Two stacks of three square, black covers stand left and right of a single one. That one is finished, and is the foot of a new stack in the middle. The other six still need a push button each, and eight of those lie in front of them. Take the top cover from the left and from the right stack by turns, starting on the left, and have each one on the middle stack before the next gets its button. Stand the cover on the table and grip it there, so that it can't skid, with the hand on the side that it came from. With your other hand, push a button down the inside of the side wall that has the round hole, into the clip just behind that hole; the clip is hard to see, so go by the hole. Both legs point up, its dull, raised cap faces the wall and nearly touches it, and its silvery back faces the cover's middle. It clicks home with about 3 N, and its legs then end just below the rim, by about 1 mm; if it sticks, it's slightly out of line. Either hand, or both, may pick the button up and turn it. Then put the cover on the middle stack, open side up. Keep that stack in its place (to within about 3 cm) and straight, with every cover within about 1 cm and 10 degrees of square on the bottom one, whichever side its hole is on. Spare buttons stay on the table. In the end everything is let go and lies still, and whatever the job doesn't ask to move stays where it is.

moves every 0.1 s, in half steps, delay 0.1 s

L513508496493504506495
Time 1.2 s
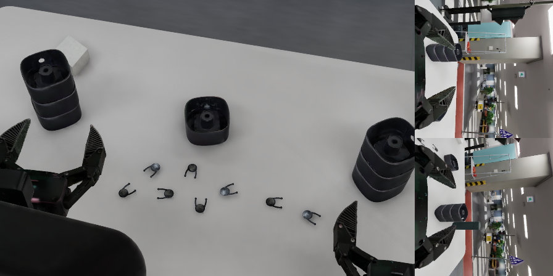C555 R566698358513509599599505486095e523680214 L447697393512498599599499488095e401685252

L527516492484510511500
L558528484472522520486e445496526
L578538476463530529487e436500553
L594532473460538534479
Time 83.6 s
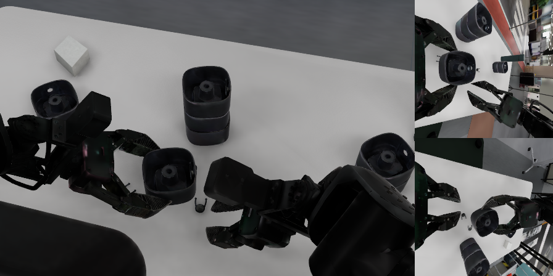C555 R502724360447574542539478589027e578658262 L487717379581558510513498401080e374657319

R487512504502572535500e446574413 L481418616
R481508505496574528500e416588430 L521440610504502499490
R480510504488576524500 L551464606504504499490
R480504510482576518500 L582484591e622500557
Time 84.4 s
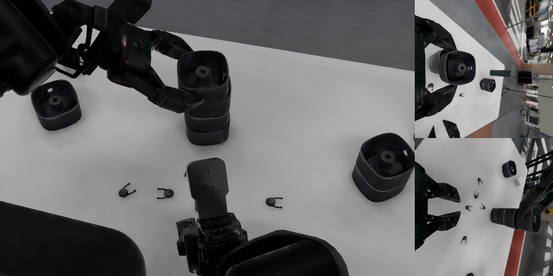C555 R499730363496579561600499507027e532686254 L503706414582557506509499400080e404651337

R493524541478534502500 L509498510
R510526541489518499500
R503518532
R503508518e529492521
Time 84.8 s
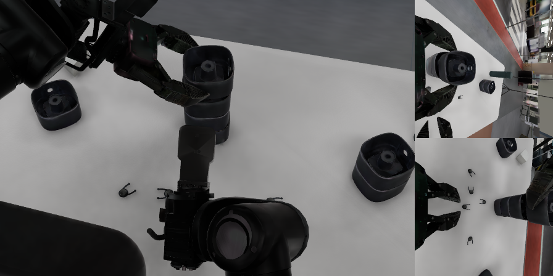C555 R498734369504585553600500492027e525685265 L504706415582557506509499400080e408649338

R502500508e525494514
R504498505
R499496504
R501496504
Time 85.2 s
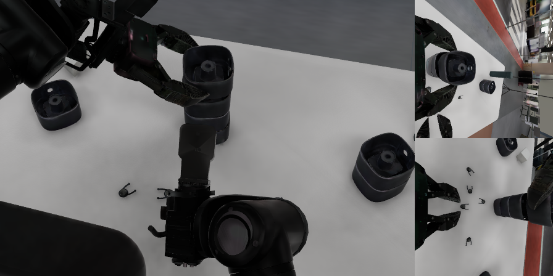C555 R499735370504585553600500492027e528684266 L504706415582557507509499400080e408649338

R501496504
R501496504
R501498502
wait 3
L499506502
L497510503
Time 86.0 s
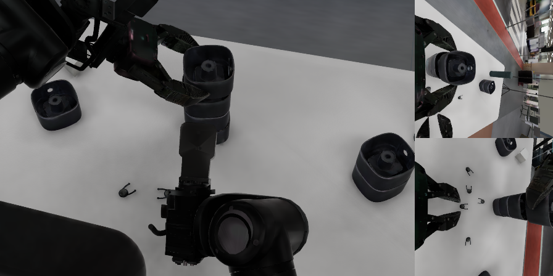C555 R499735370504585553600500492027e528684267 L504706415582557507508500400080e409649338

L495514504
L495514504
L494516502
L494514502
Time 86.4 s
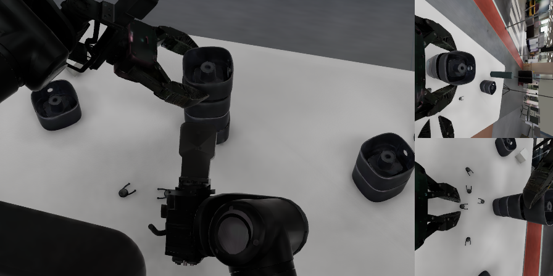C555 R499735370504585553600500492027e528684267 L504708416582557507508500400080e410649338

L496512501
L498510499
L498510499
L498510499
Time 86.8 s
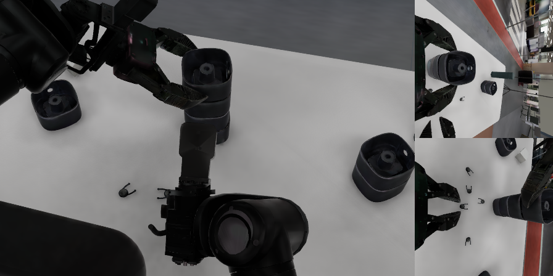C555 R499735370504585553600500492027e528684267 L504709416582557507508500400080e411650338

L498512499
L497512497
L497510497
L497508497
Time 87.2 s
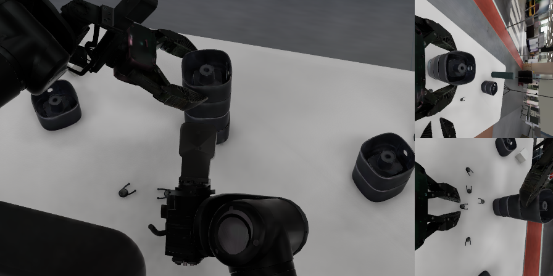C555 R499735370504585553600500492027e528684267 L504710416582557507508500400080e412650338

L498508499
L498508499
L500500500
hold
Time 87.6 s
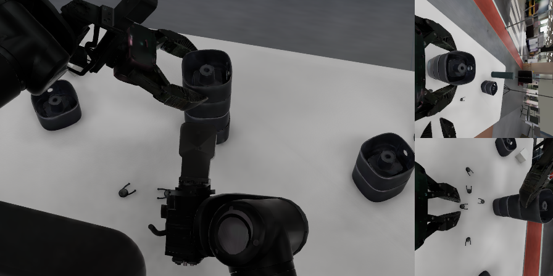C555 R499735370504585553600500492027e528684267 L504710416582557507508500400080e412650338

hold
hold
hold
R499504504 L500502500502500499515
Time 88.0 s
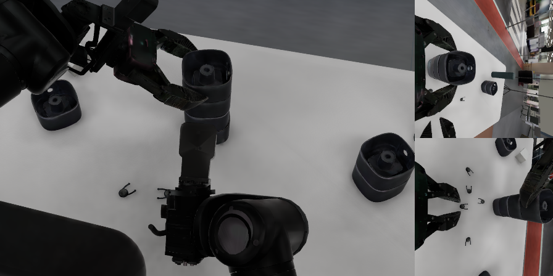C555 R499735370504585553600500492027e528684267 L504710416582557507508499400080e412650338

R500508508 L500502500502500499515
R500508508 L498502499500500500513
R501508510e533490520 L496502501500500500507
R501510510e540488522
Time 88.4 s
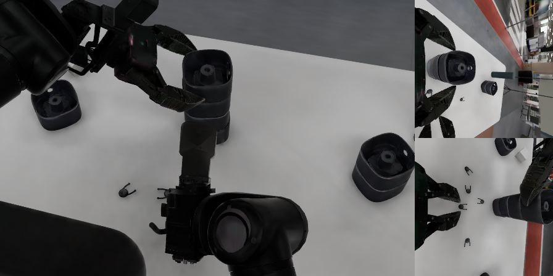C555 R498736372503585553600502492027e529683268 L504710416582557507508500400094e412650338

R509510510
R500508508
R499510511
R501508510e531486520
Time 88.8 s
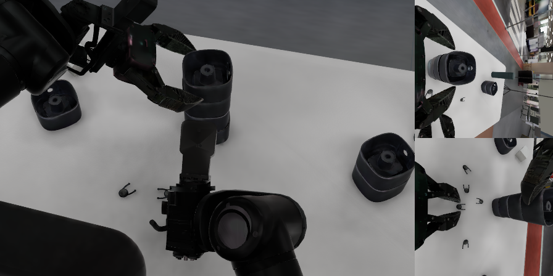C555 R499738374504585553600500492027e534682270 L503710416582557507508500400095e412650338

R500510506e536486519
R507514504
R499514498
R502510499
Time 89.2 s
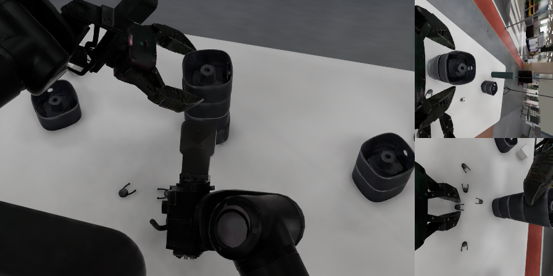C555 R498740375504585553600501492027e538680273 L504710416582557507508500400095e412650338

R502508499e520490511
R502506499e525488514
R506506500
R502506501
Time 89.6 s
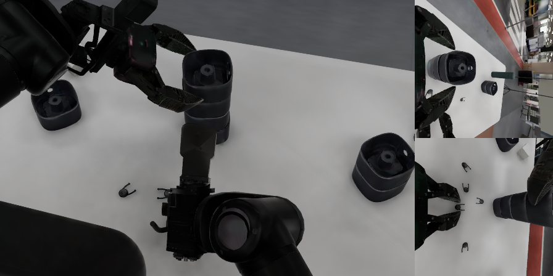C555 R498741375504585553600501492027e541679273 L504710416582557507508500400095e412650338

R502506499
R502506499
R502506499e516490512
R502508499e518488514
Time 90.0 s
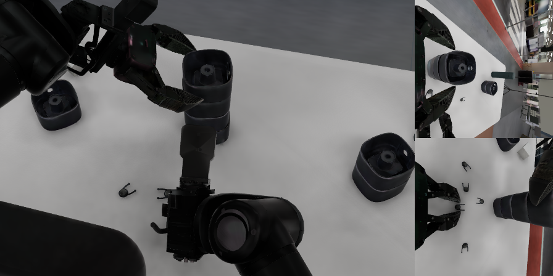C555 R498742375503585553600501492027e541679274 L504710416582557507508500400095e412650338

R504510499
R500500500500500500500
R500500500
hold
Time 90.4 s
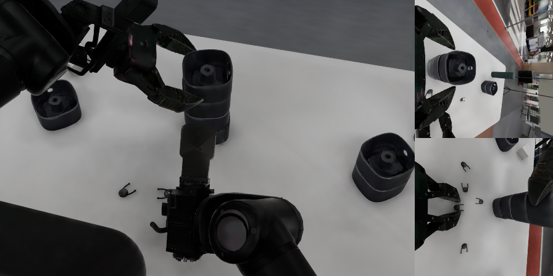C555 R498742375503584554600501492027e543678275 L504710416582557507508500400095e411650338

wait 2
R503494497 L494494500
R505488495497500497500 L485488498
R505490496497500497493 L466476499
R499494502500500500493 L456466498
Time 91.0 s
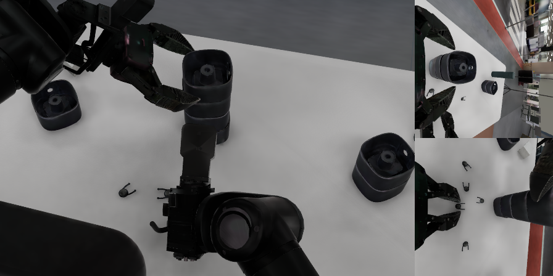C555 R499741374505585552600500492025e544678275 L501708416582557506508500400095e407650338

R497498503500500500486e513492509 L452462493496496499500
R496500501500500500489e515492508 L456466485491494498500
R504506501501498498492 L464482469475484499492
R502510499 L470496454461474501492
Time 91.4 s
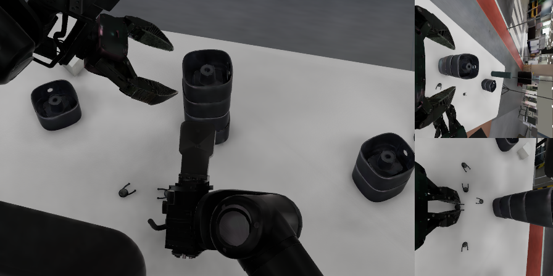C555 R499741375504585553600500492012e545677276 L491703412582558506515490402094e396650336

R501508498500500500487 L477506440454468500486
R501506498498500501488 L480508437450464500489
R501506498498500501490 L479512433448464498485
R501506498500500500490 L480510435448464498489
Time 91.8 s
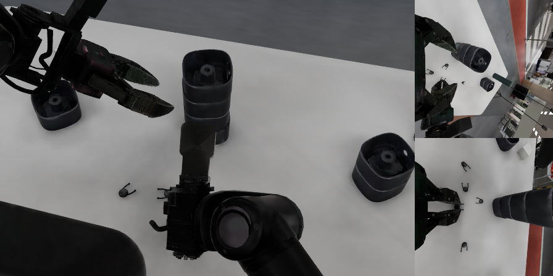C555 R499741375504585553600500492010e545677276 L487705399580560505538456419078e390654331

R500492492500500500490 L478512438448462500486
R498480486e519492503 L482510436448462500490
R493464481510484497490e543488490 L480510437448462498486
R492452477519470495490 L478514438448460498489
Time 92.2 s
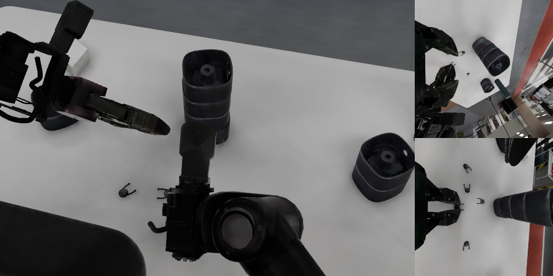C555 R498738373503584554600500494010e548676275 L484708387577563504556435449065e391662325

R487464468532454489490 L478516436446456499485
R483474468544440486490 L475518428442454500489e466552418
R481486455546438481490 L466526418434450502486e445550399
R481486454552442479490 L460538403429450506490e445550385
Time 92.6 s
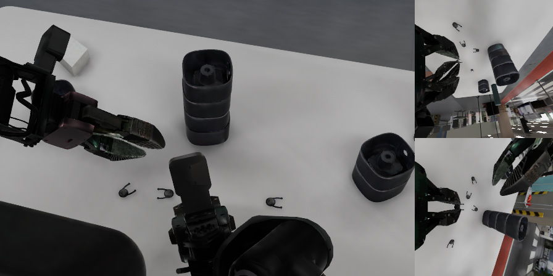C555 R496729370486563577594484531010e565670265 L480708377577563506563423496048e392673311

R475492449554444477490 L475542403437458505487e465544389
R479498448555450474490 L486532423453468503491
R483500453557458474490 L508518456473480501493
R487506454554464472490 L525520472485490500500
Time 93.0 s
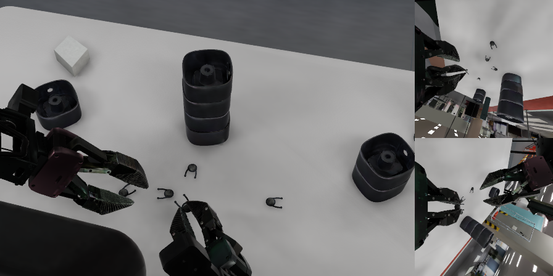C555 R491722363464529589572448546010e574665256 L477715362575567501561431539036e387680295

R492510465538476481490e496506487 L535518486494496500500
R500510477523486487490e493508491 L537522490e509502502
R501504489511494495490 L530514496e502498506
R498504494 L518510497
